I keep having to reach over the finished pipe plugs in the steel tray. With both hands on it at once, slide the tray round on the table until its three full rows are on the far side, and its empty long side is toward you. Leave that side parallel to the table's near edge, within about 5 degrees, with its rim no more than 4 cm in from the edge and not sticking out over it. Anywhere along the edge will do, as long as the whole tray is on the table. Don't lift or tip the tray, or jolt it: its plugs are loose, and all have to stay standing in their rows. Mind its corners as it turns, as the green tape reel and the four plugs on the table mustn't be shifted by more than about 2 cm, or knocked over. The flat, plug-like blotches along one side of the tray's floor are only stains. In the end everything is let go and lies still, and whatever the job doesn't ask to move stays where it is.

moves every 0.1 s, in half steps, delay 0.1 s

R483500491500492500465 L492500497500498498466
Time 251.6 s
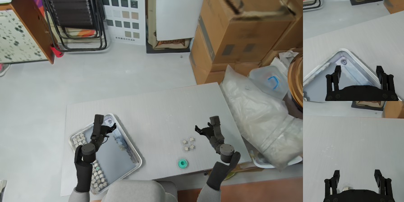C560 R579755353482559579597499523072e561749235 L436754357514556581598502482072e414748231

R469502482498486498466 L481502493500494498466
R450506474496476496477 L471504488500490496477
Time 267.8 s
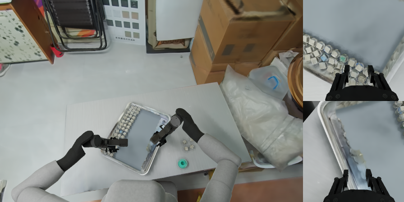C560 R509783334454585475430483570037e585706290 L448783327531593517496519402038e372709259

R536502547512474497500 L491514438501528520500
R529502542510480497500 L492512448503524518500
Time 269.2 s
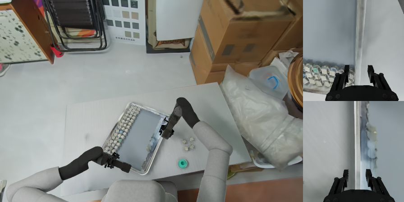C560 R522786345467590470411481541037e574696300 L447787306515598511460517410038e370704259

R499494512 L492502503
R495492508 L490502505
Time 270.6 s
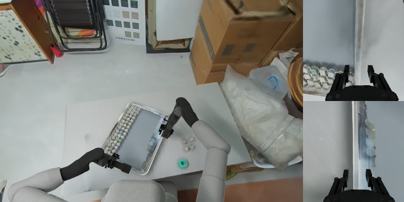C560 R521789347466590472411479541037e571695301 L447792307514598513460517410038e371706259

R500522498 L506520498
R500520498 L506516500
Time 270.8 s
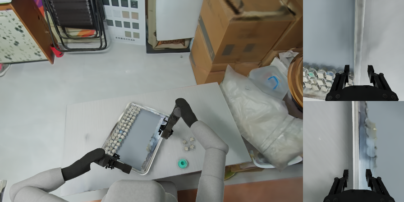C560 R521791347466590472411479541037e570697301 L447794307514598512460517410038e371707260

R500518498e482500505 L504516500
R500518498e484500505 L504514500
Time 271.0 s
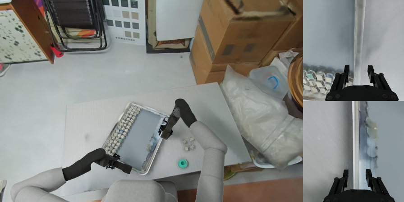C560 R520792347466589472411479541037e569698302 L447795307514598512460517410038e372708260

R504516500 L504514500
R502516500 L504512500
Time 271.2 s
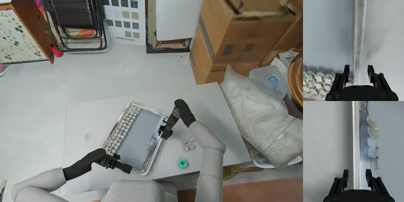C560 R520794347466590472411479541037e567697302 L447797307514598512460517410038e372708260

R500516498 L504512500
R500510498 L504508498
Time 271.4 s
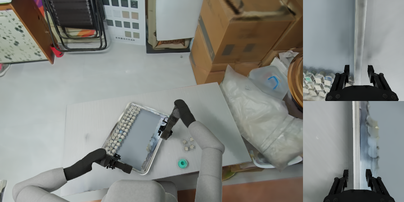C560 R520795348466590472411479541037e567698302 L447798307514598512460517410038e372709260

R502506498 L504502498
R504504498
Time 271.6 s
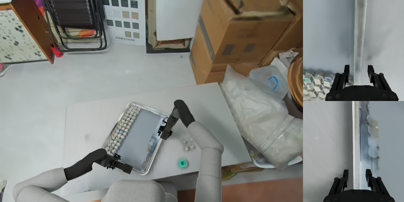C560 R520795348466590472411479541037e566699302 L447799307514598512460517410038e373709260

R502504498
R502504498
R502504498
hold
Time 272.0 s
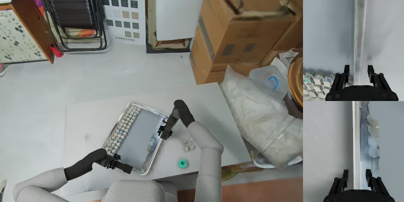C560 R520796348466590472411480541037e566699302 L448799307514598512460517410038e373709260

hold
hold
R500500500500498500463 L500500500500500500462
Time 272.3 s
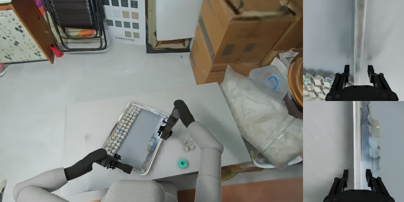C560 R520796348466590471411480541037e566699302 L448799307514598512460517410038e373709260

R500500500500498500463 L500500500500500500462
R500500500500500500476 L500500500500500500475
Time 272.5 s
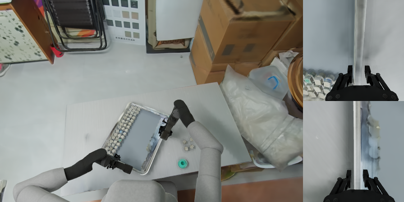C560 R520796348466590471411480541019e565699302 L448799307514598512460517410019e373709260

R500500500500500500487 L500500500500500500487
R500500500500500500487 L500500500500500500487
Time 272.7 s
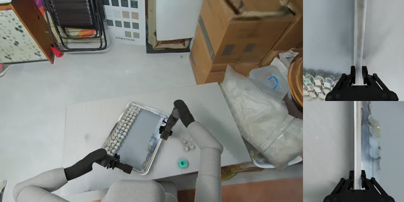C560 R520796348467590471411480541013e566699302 L448799307514598512459517410014e373709260

R500500500500500500487 L500500500500500500487
R499498492500504500490 L494498502500504500490
R499494484500508500490 L488496505500508500490
R498496474500512500490 L481498507500512500490
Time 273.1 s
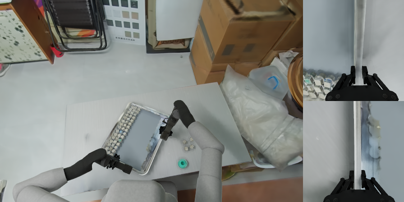C560 R520796346467590472412480542014e568698302 L447799307514598512458517411014e372709260

R495496466500516502490 L475498512500516500490
R491496457500520502490 L467498516500520500490
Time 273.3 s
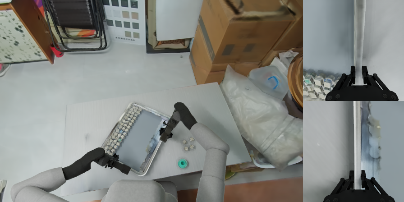C560 R520796344465590474414481547014e573697300 L445799308515598511453517413014e371707260

R488496449500522502490 L461498519500524500490
R483496439500526502490 L458498523500526500490
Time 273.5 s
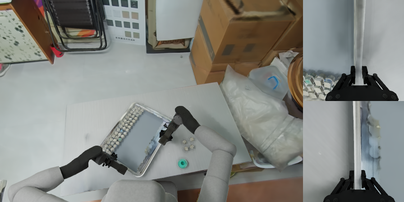C560 R519796339463590477418480554014e580695298 L442799309516598509446517418014e370705259

R481496433500528502490 L456498525500528500490
R475496430500528502490 L458498525502528502490
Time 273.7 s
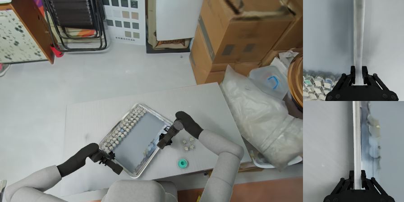C560 R518796333461590481424480562014e586694294 L438799311517598507438516424014e369703259

R473496428500528502490 L458498525502528502490
R480496453500516502490e530512472 L475498516500516500490
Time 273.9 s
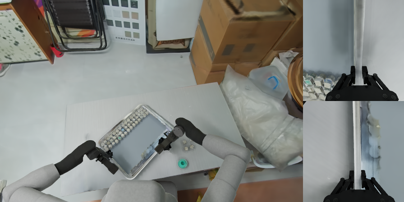C560 R516796327459590486432480570014e591693291 L434798314518598506430517431014e369702259

R476496454498514502490e526518472 L477498516500516500490
R470496444498524502490 L471498518500524500490
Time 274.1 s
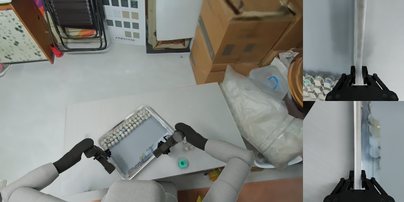C560 R514796322459590489436480574014e595694288 L431798315518598504425516436014e369701259

R476496454500516502490 L477498516502518500490
R474496452500516502490 L481498513502516500490
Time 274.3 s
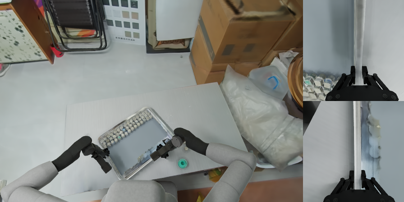C560 R512796317458590492442480579014e597695285 L428798316518598503420516442014e369701259

R468498442500522502490 L475498518500522500490
R470496452498516502490 L479498516500518500490
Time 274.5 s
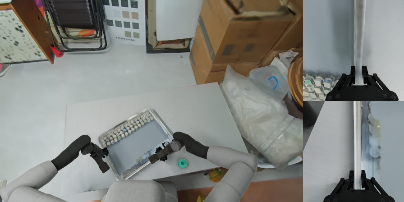C560 R510796313457590495448480583014e598696283 L426798317518598502416516448014e369700259

R470496452498516502490 L483498515502518500490
R464496443500524502490 L481498517502522500490
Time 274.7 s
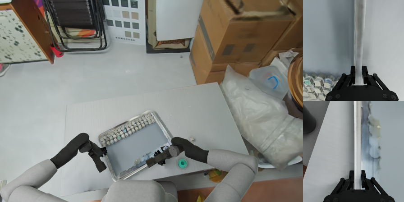C560 R507796308457590498454480586014e599698282 L424798319518598500413516453014e369700260

R468498448498518502490e506530479 L485498513500518500490
R468498450498516502490e501536480 L489498513500518500490
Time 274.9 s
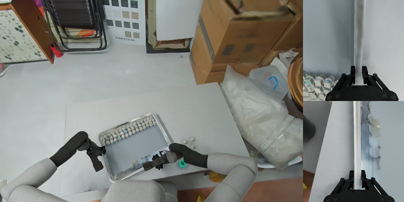C560 R504796303457590502461480590014e600700280 L422798320518598499410516460014e369700261

R464496453500518502490 L487498513502520500490
R464496451498516502490 L489498511500518500490
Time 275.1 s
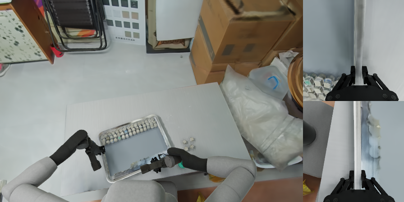C560 R501796299457590505467480592014e600703278 L421798321518598498407516467014e369700262

R478498468498510502490 L494498506500510500490
R480498475498508502490 L497498508502508500490
